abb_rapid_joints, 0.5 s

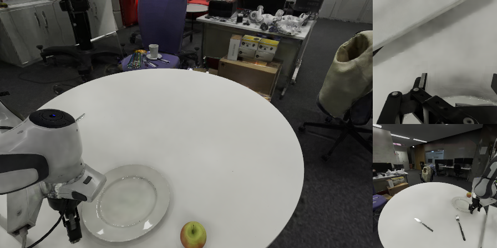R joints -12 7 -1 -170 12 167 2, 249 -65 37, -18 8 -98, 46 89 -1, 88. Camera 156 -454 610, 68 37 -63, 49 -87 2
MoveAbsJ [-12.1,7.4,-1.2,-169.6,11.7,166.8,2.1], vmax, fine, tool0;
g_MoveTo 87.6;

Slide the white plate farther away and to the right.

MoveAbsJ [-14.4,14.9,1.9,-166.4,15.0,170.7,-1.7], vmax, fine, tool0;
